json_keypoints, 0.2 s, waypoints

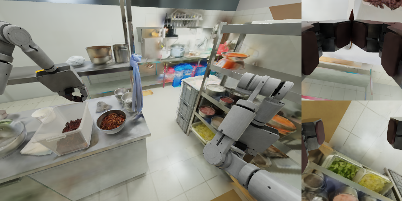R 360 -452 60, 1 -1 -100, 66 75 0, 101. L 667 503 260, 42 7 -90, -38 92 -11, 14. Base. Camera 54 -1 683, 82 1 -58, 0 -100 -1
{"right": {"points": [358.9, -450.3, 179.7, 319.6, -496.8, 59.9, 400.0, -406.4, 59.5]}, "left": {"points": [616.2, 494.7, 368.3, 660.3, 518.7, 258.0, 673.2, 487.8, 261.6]}, "base": [0.0, 0.0, 0.000]}

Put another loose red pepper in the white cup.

{"right": {"points": [359.0, -450.4, 179.8, 319.5, -496.8, 60.0, 400.1, -406.5, 59.6]}, "left": {"points": [598.3, 568.9, 363.5, 649.9, 594.3, 256.9, 662.4, 563.6, 260.8]}}
